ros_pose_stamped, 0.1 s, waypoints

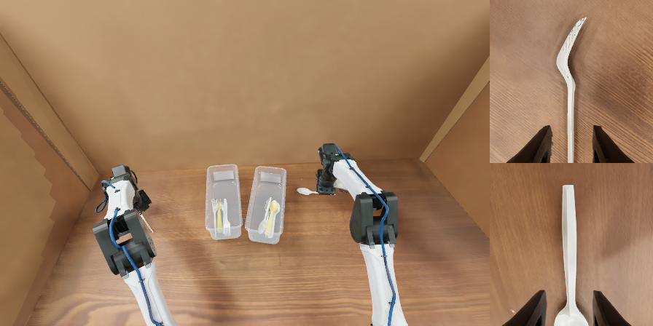R 562 -245 45, 28 -5 -96, -95 16 -29, 31. L 482 498 65, 23 19 -95, 65 -76 0, 27. Camera -53 73 843, 71 0 -71, -3 -100 -4
right_pose: {position: {x: 0.5617, y: -0.2447, z: 0.0453}, orientation: {x: -0.640, y: 0.755, z: -0.111, w: 0.092}}
right_gripper: {position: 0.0305}
left_pose: {position: {x: 0.4821, y: 0.4976, z: 0.0653}, orientation: {x: -0.927, y: -0.343, z: -0.144, w: 0.051}}
left_gripper: {position: 0.0270}

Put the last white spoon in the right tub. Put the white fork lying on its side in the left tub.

right_pose: {position: {x: 0.5633, y: -0.2419, z: 0.0281}, orientation: {x: -0.650, y: 0.745, z: -0.113, w: 0.097}}
right_gripper: {position: 0.0309}
left_pose: {position: {x: 0.4770, y: 0.4932, z: 0.0254}, orientation: {x: -0.926, y: -0.354, z: -0.119, w: 0.049}}
left_gripper: {position: 0.0279}
